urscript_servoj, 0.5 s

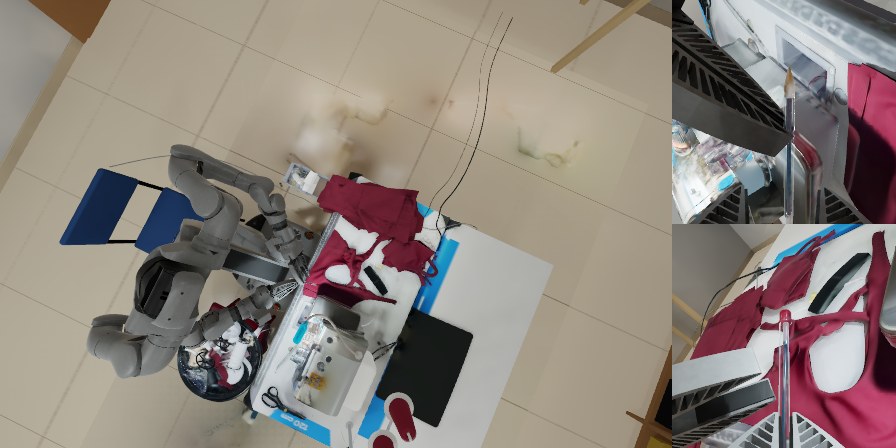R joints -119 -20 -5 -163 38 -40 4, 226 46 143, 57 69 -44, 36 -70 -62, 5. L joints 122 10 -30 -157 102 -48 11, 252 84 160, 66 -65 -38, 7 56 -82, 43. Camera 310 282 1206, -3 6 -100, 91 42 0
servoj([-2.0849, -0.3572, -0.0843, -2.8468, 0.6694, -0.6935, 0.0782]) # right
rq_move(245) # right
servoj([2.1362, 0.1750, -0.5192, -2.7377, 1.7741, -0.8436, 0.1975]) # left
rq_move(164) # left

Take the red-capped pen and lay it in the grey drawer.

servoj([-2.0832, -0.3604, -0.0840, -2.8466, 0.6721, -0.6918, 0.0757]) # right
rq_move(251) # right
servoj([2.1232, 0.1957, -0.4949, -2.7303, 1.7768, -0.8313, 0.1701]) # left
rq_move(161) # left
